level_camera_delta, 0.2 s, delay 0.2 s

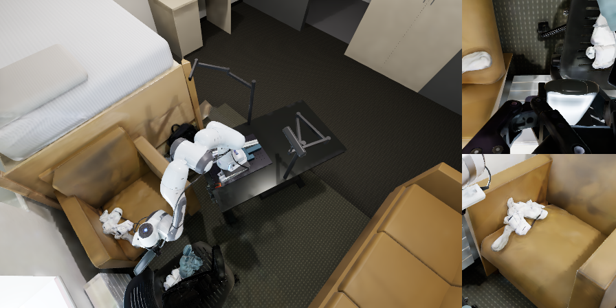R -450 1388 155, -15 98 -12, 66 1 -75, 51. Camera 1691, 0 86 50, 100 0 0

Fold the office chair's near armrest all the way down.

R525576520502500498458
